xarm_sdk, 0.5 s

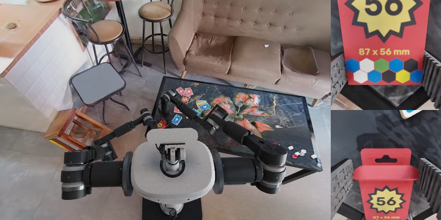R 515 31 41, -1 0 -100, -87 -49 0, 58. L 468 115 24, 10 -16 -98, -87 -50 0, 61. Camera -192 10 1290, 54 1 -84, -2 -100 -3
right.set_servo_cartesian([514.7, 31.3, 41.2, 179.7, 0.4, -60.7])
right.set_gripper_position(619)
left.set_servo_cartesian([467.8, 114.6, 23.7, -179.8, -10.9, -60.3])
left.set_gripper_position(648)

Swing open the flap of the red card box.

right.set_servo_cartesian([512.2, 35.8, 44.3, 179.8, 0.4, -60.6])
right.set_gripper_position(829)
left.set_servo_cartesian([467.1, 117.4, 21.7, -179.8, -10.3, -59.8])
left.set_gripper_position(211)
